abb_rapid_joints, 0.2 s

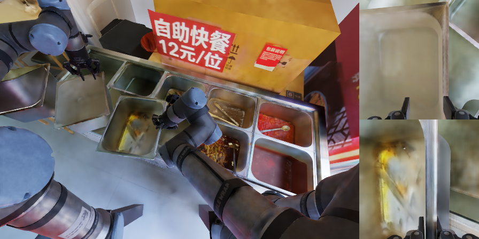R joints -51 -100 -123 -25 113 51, 445 10 137, 3 51 -86, -14 -85 -51, 15. L joints -79 -113 -73 -86 102 -9, 652 349 265, -7 20 -98, 33 -92 -21, 47. Camera 164 -104 788, 45 2 -90, 1 -100 -1
T_ROB_R: MoveAbsJ [-51.5,-100.0,-123.4,-25.0,112.8,50.8], vmax, fine, tool0;
T_ROB_R: g_MoveTo 15.2;
T_ROB_L: MoveAbsJ [-79.2,-113.0,-73.1,-85.8,101.9,-9.4], vmax, fine, tool0;
T_ROB_L: g_MoveTo 46.6;

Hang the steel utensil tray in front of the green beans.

T_ROB_R: MoveAbsJ [-53.0,-98.6,-120.3,-30.8,113.9,45.7], vmax, fine, tool0;
T_ROB_R: g_MoveTo 0.0;
T_ROB_L: g_MoveTo 46.1;
